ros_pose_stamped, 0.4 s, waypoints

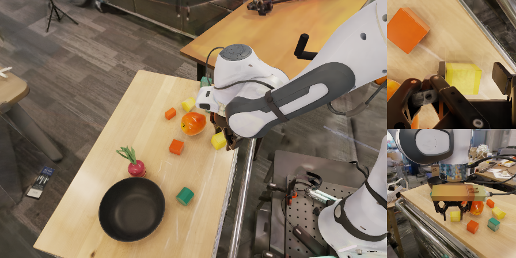R 409 -140 21, -1 1 -100, -71 70 2, 62. Camera 384 329 722, 15 -57 -81, -97 -26 0
pose: {position: {x: 0.4093, y: -0.1400, z: 0.0208}, orientation: {x: 0.385, y: -0.923, z: -0.007, w: 0.005}}
gripper: {position: 0.0624}

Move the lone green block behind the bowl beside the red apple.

pose: {position: {x: 0.4338, y: -0.0865, z: 0.0734}, orientation: {x: 0.436, y: -0.900, z: 0.002, w: -0.003}}
gripper: {position: 0.0623}
